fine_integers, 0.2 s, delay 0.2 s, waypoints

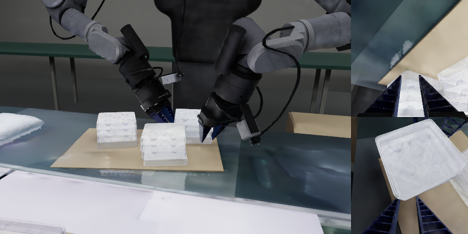R 160 -59 22, 12 67 -74, 98 -19 -1, 33. L 223 51 26, -28 -31 -91, 74 -67 0, 35. Camera 942 138 318, -92 -23 -31, -24 97 1
16028,-5919,2227,-19710,-16305,-7634,3274,22334,5128,2642,26597,11824,-5817,3511

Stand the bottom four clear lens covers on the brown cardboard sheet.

16058,-5628,1516,-19653,-16276,-7706,2992,22115,4800,1850,26684,11609,-5944,3077
